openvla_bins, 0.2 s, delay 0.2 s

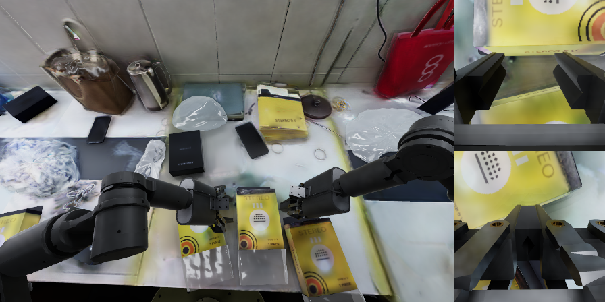R 175 167 525, -28 46 84, 33 -78 53, 0. L 4 179 532, 46 38 81, 2 90 -43, 48. Camera 635, -3 -49 -87

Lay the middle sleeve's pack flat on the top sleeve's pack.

131 126 129 129 128 126 0 128 128 128 128 128 128 158
